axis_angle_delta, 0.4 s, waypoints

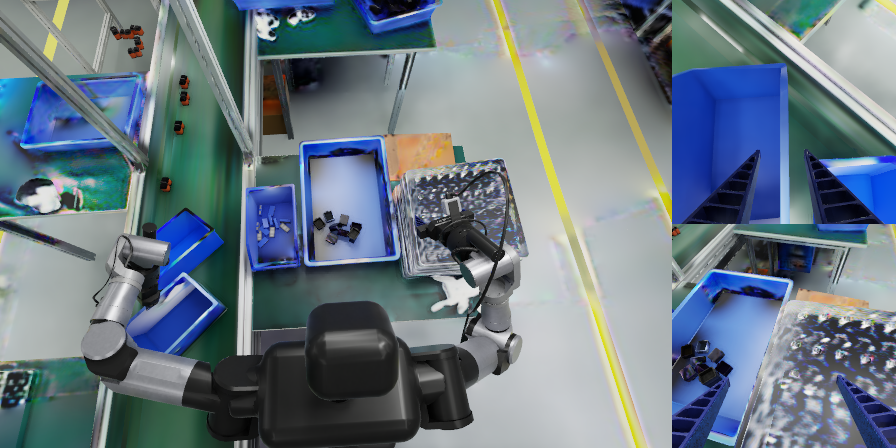R 442 -320 315, 78 22 -58, 26 -96 -1, 103. L 244 596 187, -39 42 -82, 73 68 0, 44. Camera 75 -1 1278, 34 -2 -94, -7 -100 0

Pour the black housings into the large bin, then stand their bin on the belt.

left position: 0.0 0.1 1.4; rotation: 0.47 -0.47 -0.75 0.3; gripper: 4.4
